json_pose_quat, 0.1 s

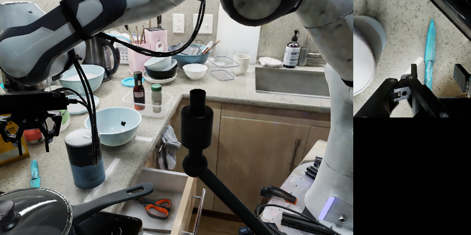R 619 433 119, 5 11 -99, 39 91 12, 54. Camera -28 641 523, 57 -67 -48, -76 -65 0
{"arm": {"position": [0.619, 0.433, 0.119], "rotation": [0.012, 0.202, 0.977, 0.060], "gripper": 0.054}}

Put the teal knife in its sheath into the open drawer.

{"arm": {"position": [0.623, 0.435, 0.113], "rotation": [0.009, 0.216, 0.975, 0.052]}}
